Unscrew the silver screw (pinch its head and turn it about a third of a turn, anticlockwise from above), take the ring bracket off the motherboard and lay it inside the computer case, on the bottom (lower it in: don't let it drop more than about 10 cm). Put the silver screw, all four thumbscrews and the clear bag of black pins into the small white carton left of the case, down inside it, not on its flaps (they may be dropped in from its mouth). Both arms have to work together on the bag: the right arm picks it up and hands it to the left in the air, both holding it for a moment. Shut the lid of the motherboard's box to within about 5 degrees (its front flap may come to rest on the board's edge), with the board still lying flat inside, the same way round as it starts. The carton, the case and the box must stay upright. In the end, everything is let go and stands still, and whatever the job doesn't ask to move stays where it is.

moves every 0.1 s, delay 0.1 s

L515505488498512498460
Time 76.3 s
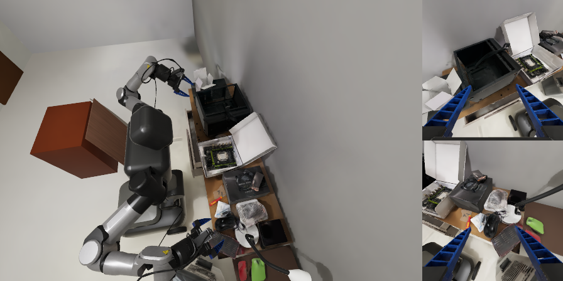C559 R504732262568559543554500416102e392694243 L464702467580558486481502402102e365702458

L531510475496525496460
L540514466495532493460e530494525
L541515464496533491460e535492525
L537517463497532490460
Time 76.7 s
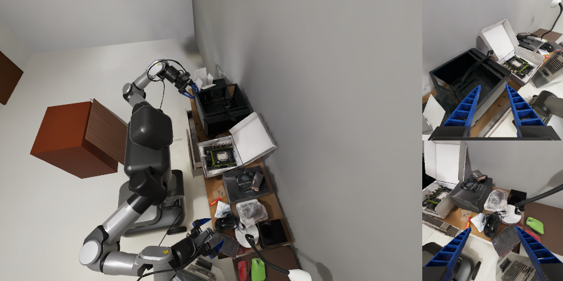C559 R504732262568559543554500416102e392694243 L479707455572549451442503418042e376702465

L535514461499533487474
L531512459502532485490
L528512458504531484500
L523511456506529485500e548483513
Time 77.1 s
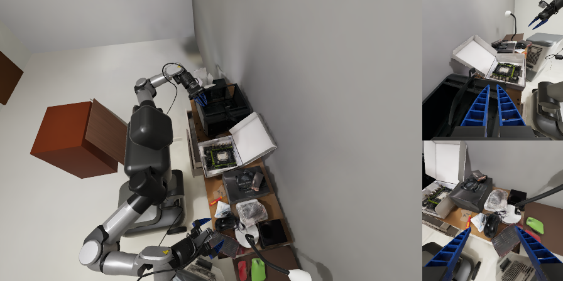C559 R504732262568559543554500416102e392694243 L490711440554538425416518448016e392701473

L520510456508528485500e549479510
L517509455511526486500
L516508453512525487500
L517508448513525487500
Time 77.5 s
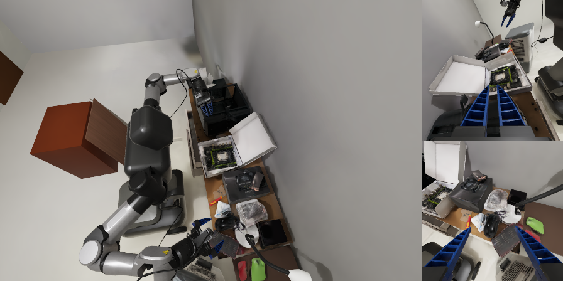C559 R504732262568559543554500416102e392694243 L498716420527541413410544493016e415697475

L519508444514525486500
L519510442516525486500
L518513441519524486500
L516520444523523487500e561488472
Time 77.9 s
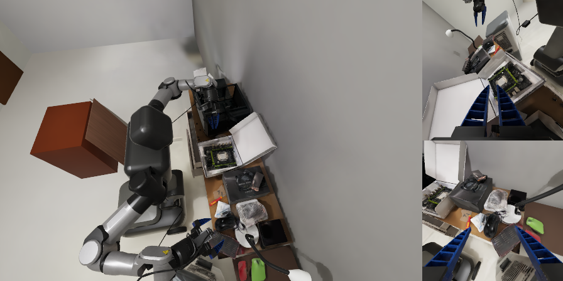C559 R504732262568559543554500416102e392694243 L506722398508558419424556534016e440700469

L513524447525523487500e558481466
L509531454528523488500
L506535459530523488500
L503539466531523489500
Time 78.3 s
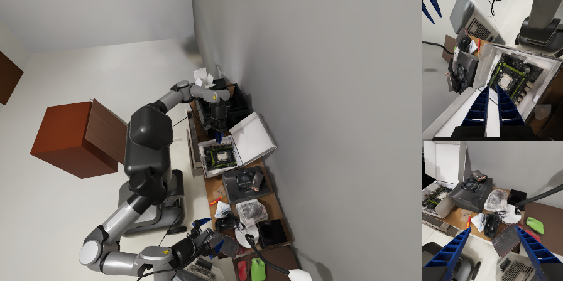C559 R504732262568559543554500416102e392694243 L511735379499585447451545575016e461694453

L500542470531523491500e538479448
L498547476531522493500e533481444
L499551481531521494500
L498546488522515497500
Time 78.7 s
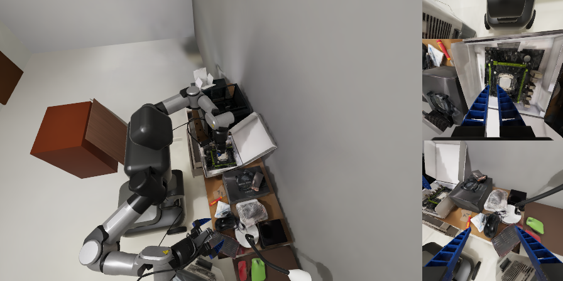C559 R504732262568559543554500416102e392694243 L511754369499599489482510598016e475690434

L498538493512508498500
L500521500505503499500e503497490
L498508500e501493496
L502499502
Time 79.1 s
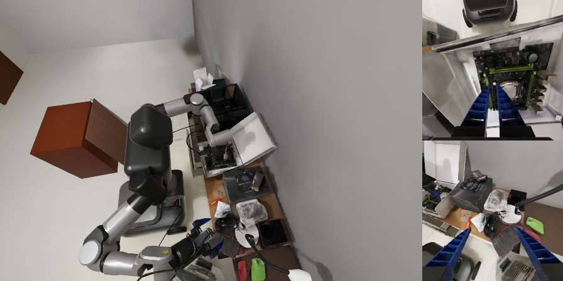C559 R504732262568559543554500416102e392694243 L510764367500600500490500599016e478690424

hold
hold
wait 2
L500508500
L499516501
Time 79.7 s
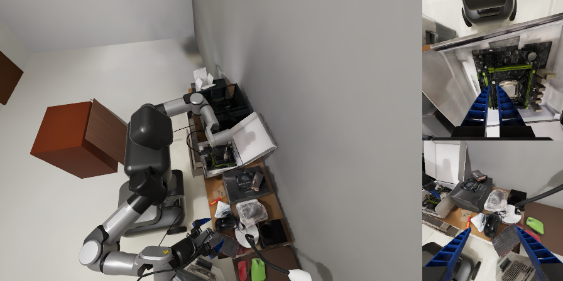C559 R504732262568559543554500416102e392694243 L510765367501600500490500599016e478689424

L498516501
L498512500e500491498
L499507500e500484497
L502502504
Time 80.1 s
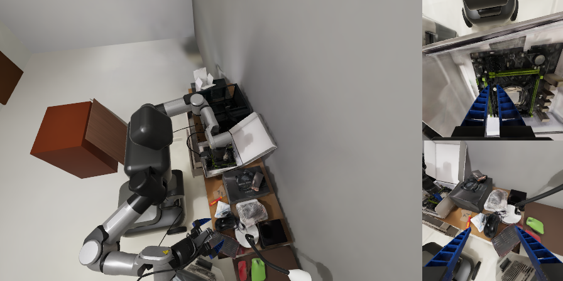C559 R504732262568559543554500416102e392694243 L510770367500600499490501599016e478689424

L501501502
hold
hold
hold
L500500500500499500484
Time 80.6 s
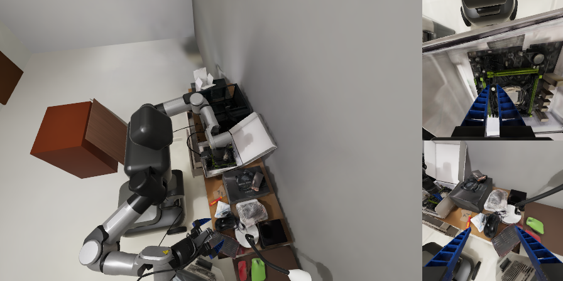C559 R504732262568559543554500416102e392694243 L510770367500600500490500599016e478687424

L500500500500500500484
L500500500500500500494
L500500500500500500494e500492498
L500500500500500500494e500492498
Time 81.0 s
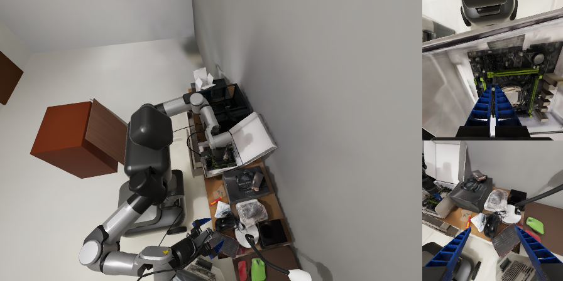C559 R504732262568559543554500416102e392694243 L510770367500600500489500599007e478687423

hold
hold
hold
L500500500500480500494
L500500500500460500494
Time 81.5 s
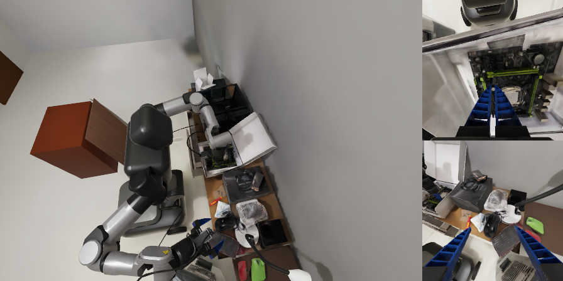C559 R504732262568559543554500416102e392694243 L510770367500600500477500597007e478685423

L500500500500449500494
L500500500500444500494
L500500500500443500494
L500499501501443500494
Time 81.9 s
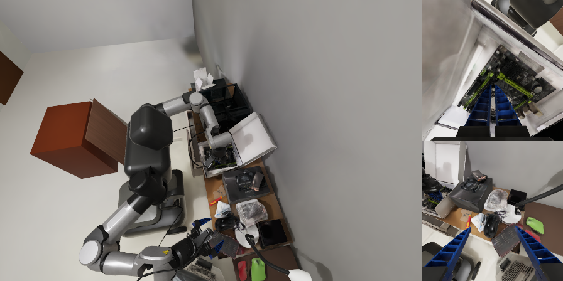C559 R504732262568559543554500416102e392694243 L510770367500600500419501559007e478684422

L499499501501443500494
L499499501500444500494
L499499501500444500494
L499499501500443501494
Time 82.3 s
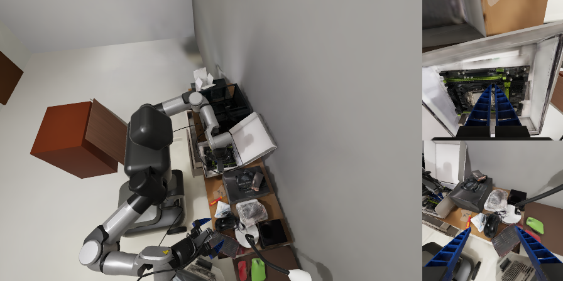C559 R504732262568559543554500416102e392694243 L510769367501600500403501476007e478682421

L499499500500448501494
L500499500500453500494
L499493500500471500494
L499487500500488500494
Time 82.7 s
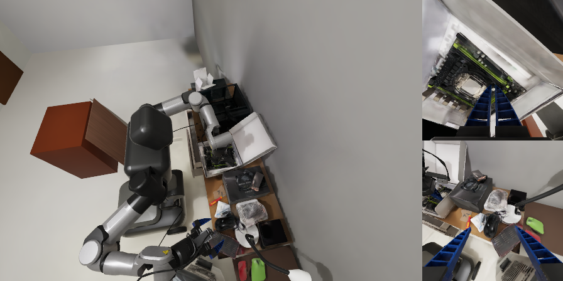C559 R504732262568559543554500416102e392694243 L510768368500600500446500416007e478680420

L500490500500496500494e498486497
L501495499e498489497
L501499502
hold
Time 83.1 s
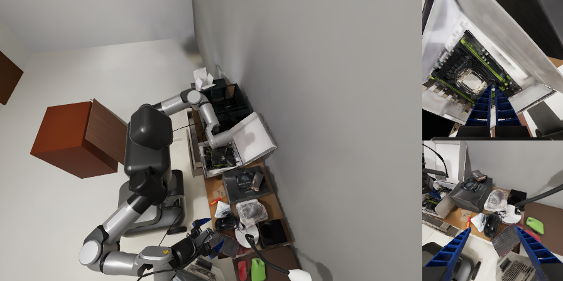C559 R504732262568559543554500416102e392694243 L510766368500600500448500414007e478677420

hold
hold
L499481505
L499461511500499499494
L499451526499497495494
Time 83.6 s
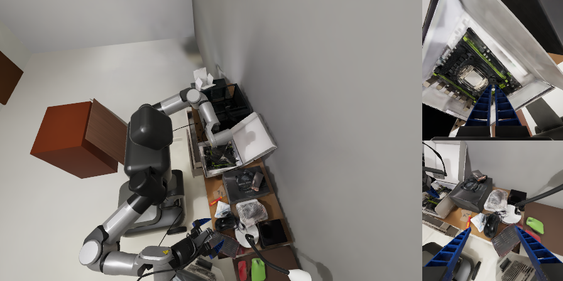C559 R504732262568559543554500416102e392694243 L509761369500600501449500414007e476674422

L496451539499496494494
L494457551499494494494
L494461553499493493494
L493468557499492492494
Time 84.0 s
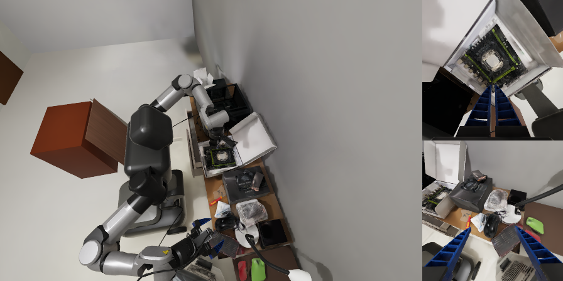C559 R504732262568559543554500416102e392694243 L508743386508600500455503411007e466664438

L493471558498492492494
L493475560498491492494
L493477561498490492494
L492480562498490493494
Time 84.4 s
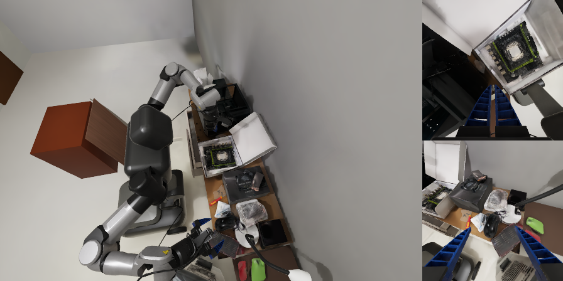C559 R504732262568559543554500416102e392694243 L504731414520598499469505405007e444660458

L492482564498490493494
L492484564499490493494
L491486565499490494494
L491488565499490495494
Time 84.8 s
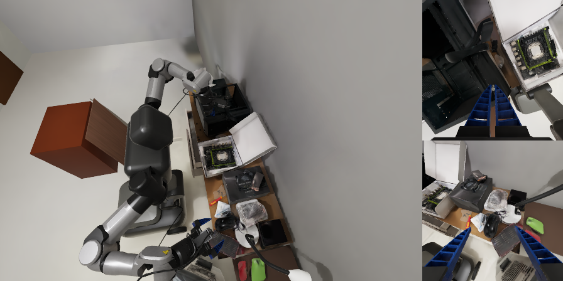C559 R504732262568559543554500416102e392694243 L502724437529596500480506402007e427663468

L491490567500489495494
L490492567501490496494
L490494567501491498494
L490497567502491499494
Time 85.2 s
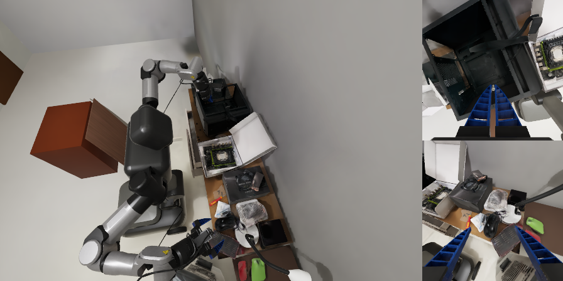C559 R504732262568559543554500416102e392694243 L499720463535594505493508401007e413666471

L489499567502490500494
L488501567503491501494
L488503567503492502494
L488506566503492503494
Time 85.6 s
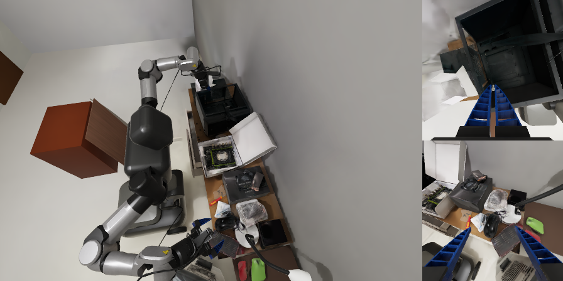C559 R504732262568559543554500416102e392694243 L495719491534593512504512401007e410668472

L488509565503492504494
L488512564503492504494
L488515564503492504494
L489524559503493504494e530516502
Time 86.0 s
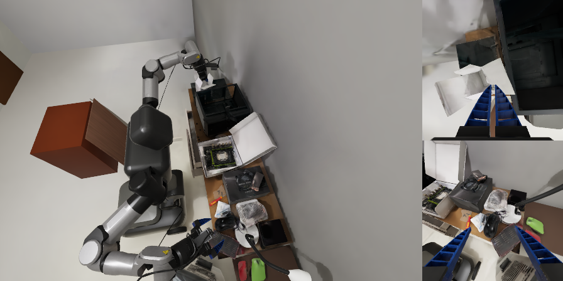C559 R504732262568559543554500416102e392694243 L490722518528594520513517402007e416669472

L489531555503493504494e535523502
L492542537501495503494e523523503
L493546519500497502494
L498526505
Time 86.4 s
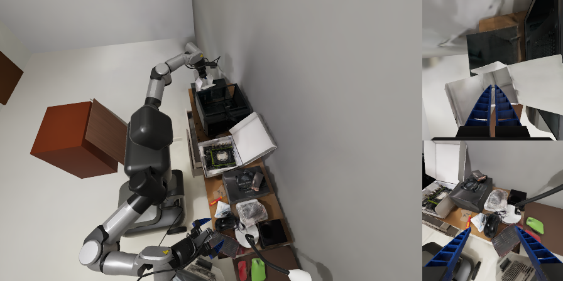C559 R504732262568559543554500416102e392694243 L487735536523594525519521404007e426674473

L497509501
hold
hold
hold
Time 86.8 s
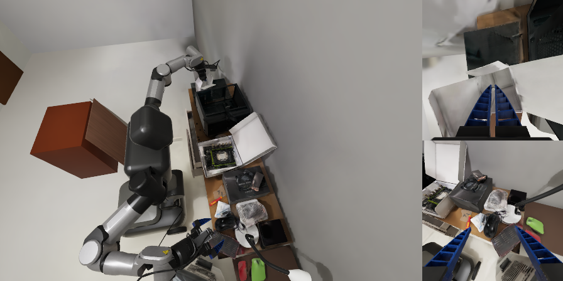C559 R504732262568559543554500416102e392694243 L487739536522594525519521404007e426676473

hold
R500500500500500500460 L500500500500499500514
R500500500500500500460 L500500500500500500514
R500500500500500500460 L500501500500500501511
R500500500500500500460
